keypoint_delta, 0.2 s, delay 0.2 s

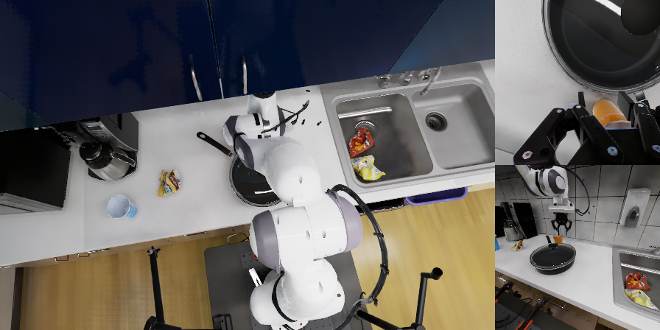R 40 1064 451, -1 100 -3, -77 -3 -63, 48. Camera 1221, 0 95 31, 100 0 0

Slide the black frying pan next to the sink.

R443492503491499511511502502
